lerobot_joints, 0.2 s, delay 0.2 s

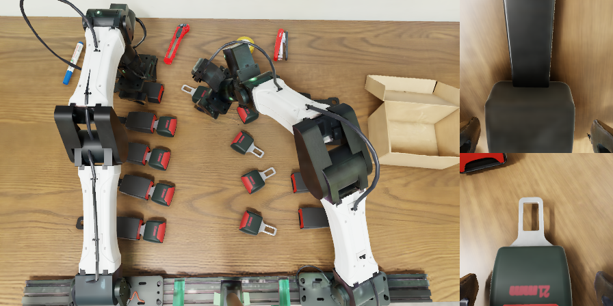R joints 26 138 100 -14 -25 -31, 495 63 22, 30 62 -73, 89 -45 -1, 80. L joints -1 160 155 -87 11 -78, 509 218 19, -5 -18 -98, 98 -21 -1, 80. Camera 60 28 788, 33 -4 -94, -2 -100 3
{"right_j1.pos": 25.7, "right_j2.pos": 138.1, "right_j3.pos": 99.6, "right_j4.pos": -14.4, "right_j5.pos": -25.2, "right_j6.pos": -30.5, "right_grip.pos": 85, "left_j1.pos": -0.7, "left_j2.pos": 159.7, "left_j3.pos": 154.7, "left_j4.pos": -86.8, "left_j5.pos": 11.0, "left_j6.pos": -77.9, "left_grip.pos": 85}

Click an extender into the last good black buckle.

{"right_j1.pos": 25.6, "right_j2.pos": 138.1, "right_j3.pos": 99.2, "right_j4.pos": -14.2, "right_j5.pos": -25.3, "right_j6.pos": -30.7, "right_grip.pos": 85, "left_j1.pos": -0.7, "left_j2.pos": 156.8, "left_j3.pos": 149.4, "left_j4.pos": -84.1, "left_j5.pos": 10.3, "left_j6.pos": -77.9, "left_grip.pos": 85}
